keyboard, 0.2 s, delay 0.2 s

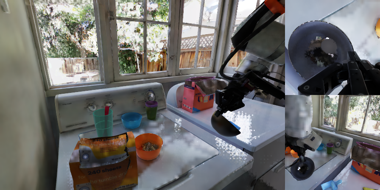R 302 234 506, -46 89 1, -89 -46 -7, 3. Camera 396, 0 29 96, 100 1 0

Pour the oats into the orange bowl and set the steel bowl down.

> d23 f3 w3 q1 l5 x2
